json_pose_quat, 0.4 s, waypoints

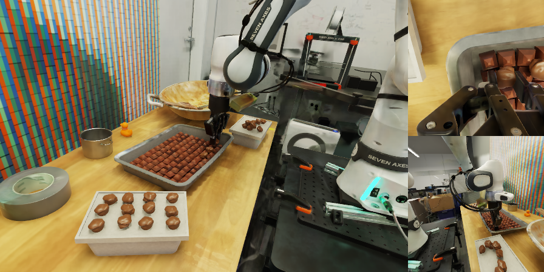R 468 -23 47, 0 0 -100, 13 99 0, 22. Camera 213 680 414, 35 -83 -43, -90 -43 9
{"arm": {"position": [0.468, -0.023, 0.047], "rotation": [0.001, -0.065, -0.998, 0.000], "gripper": 0.022}}

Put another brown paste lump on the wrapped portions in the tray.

{"arm": {"position": [0.466, -0.023, 0.046], "rotation": [-0.004, -0.063, -0.998, 0.000], "gripper": 0.036}}
